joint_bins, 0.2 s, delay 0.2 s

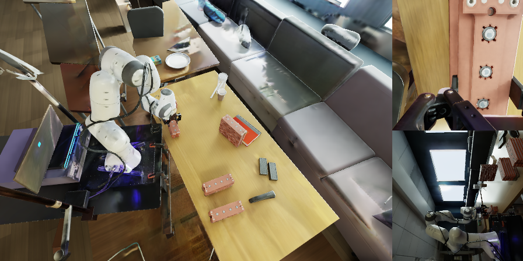R joints 44 24 0 -152 -9 175 127, 282 289 71, 0 0 -100, 97 25 0, 61. Camera 379 -481 1173, 6 53 -84, 100 -10 1

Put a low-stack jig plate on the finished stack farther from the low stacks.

109 122 132 125 129 126 101 59
